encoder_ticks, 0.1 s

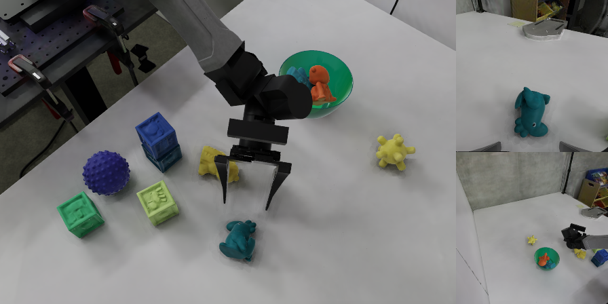R joints 9 166 123 -3 59 40, 615 -35 41, 49 -79 -37, -85 -53 2, 74. Camera 752 -237 701, -31 34 -89, 75 66 0
2151,3938,3448,2017,2720,2502,74

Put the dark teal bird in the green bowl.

2142,3957,3477,2016,2716,2497,74
